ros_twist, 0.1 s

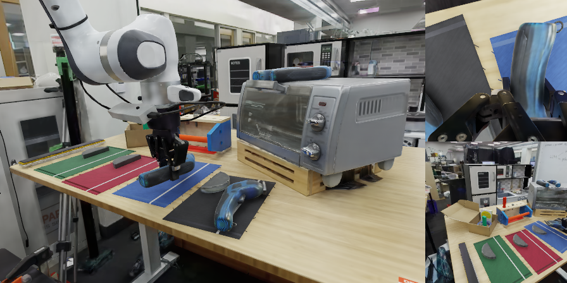R 434 11 57, -1 0 -100, 24 97 0, 34. Camera -16 -410 305, 81 52 -28, 53 -85 -5

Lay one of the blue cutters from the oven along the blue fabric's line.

twist: {linear: {x: 0.001, y: 0.003, z: -0.043}, angular: {x: 0.00, y: 0.00, z: 0.00}}
gripper: {position: 0.000}
